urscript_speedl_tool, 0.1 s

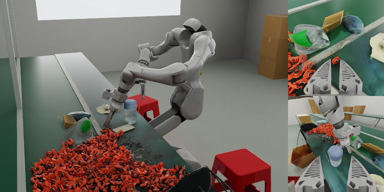R -69 666 1817, -24 61 -75, -95 0 31, 119. L -226 803 1711, -41 91 8, 21 0 98, 34. Camera 825, 0 34 94, 100 0 0

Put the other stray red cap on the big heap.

speedl(in_tool([0.000, 0.000, 0.000, 0.00, 0.00, 0.00]), a=5) # right
rq_move(0) # right
speedl(in_tool([0.000, 0.000, 0.000, 0.00, 0.00, 0.00]), a=5) # left
rq_move(201) # left
